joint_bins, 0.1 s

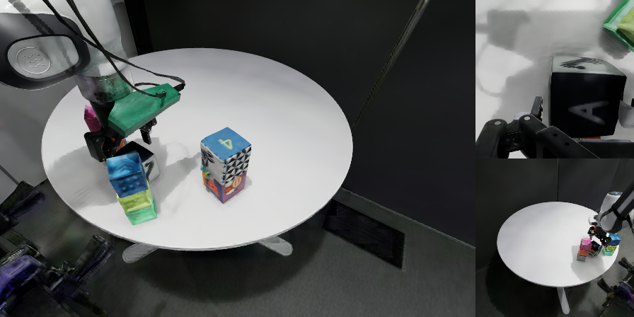R joints -5 27 -1 -141 4 168 -97, 462 -58 86, 0 0 -100, -100 4 0, 84. Camera 247 -426 493, 61 29 -74, 50 -87 7

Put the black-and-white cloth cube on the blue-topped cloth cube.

126 131 129 130 130 129 129 255
